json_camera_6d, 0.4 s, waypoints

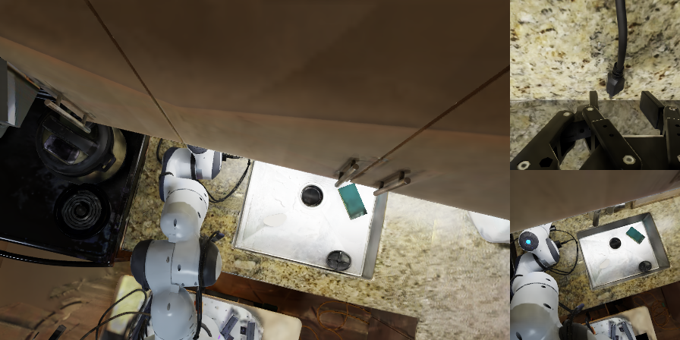R -143 -181 1601, 7 -30 95, -98 -18 1, 45. Camera 1761, 0 -18 -98
{"arm": {"position": [-0.143, -0.181, 1.601], "rotation": [-0.169, 0.937, 0.305, -0.983, -0.182, 0.014], "gripper": 0.045}}

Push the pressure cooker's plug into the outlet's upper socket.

{"arm": {"position": [-0.142, -0.192, 1.641], "rotation": [-0.120, 0.933, 0.340, -0.990, -0.137, 0.027], "gripper": 0.045}}
